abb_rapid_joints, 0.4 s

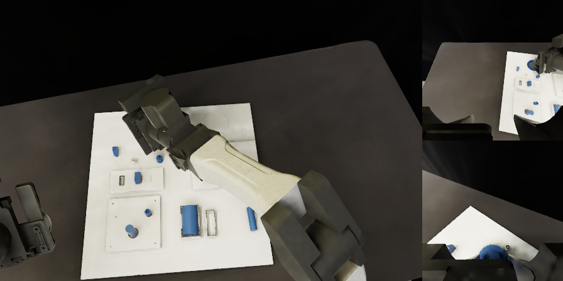R joints 28 136 104 -3 1 1, 555 37 34, 73 36 -58, 45 -90 0, 52. L joints 0 73 71 -42 0 1, 336 252 210, 71 1 -70, -1 -100 -2, 74. Camera 146 -1 754, 44 -11 -89, -25 -97 -1
T_ROB_R: MoveAbsJ [27.6,136.5,104.3,-3.0,0.9,0.6], vmax, fine, tool0;
T_ROB_R: g_MoveTo 52.1;
T_ROB_L: MoveAbsJ [0.3,73.5,71.3,-42.3,-0.2,1.0], vmax, fine, tool0;
T_ROB_L: g_MoveTo 74.0;

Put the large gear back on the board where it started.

T_ROB_R: MoveAbsJ [27.6,136.4,104.4,-3.1,0.2,-0.2], vmax, fine, tool0;
T_ROB_R: g_MoveTo 52.0;
